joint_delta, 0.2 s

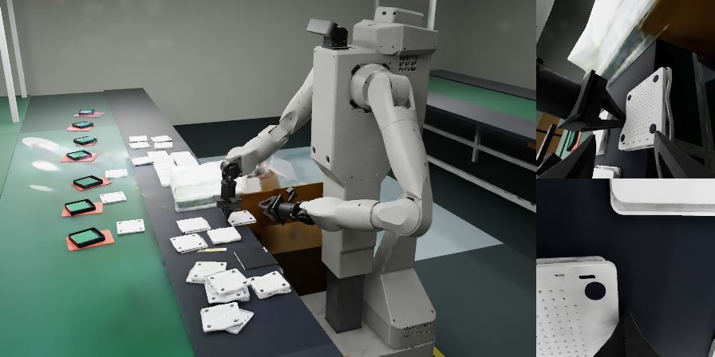R joints -20 -39 48 105 49 -45 83, 468 -143 12, 10 1 -100, 100 1 10, 0. L joints 10 45 -71 -113 -34 7 -12, 337 -74 66, 55 -82 -16, -48 -16 -86, 44. Camera 972 1695 876, -33 -88 -34, -94 35 0

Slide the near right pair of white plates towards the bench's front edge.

R502502495497508498511500 L530508476501377544509501
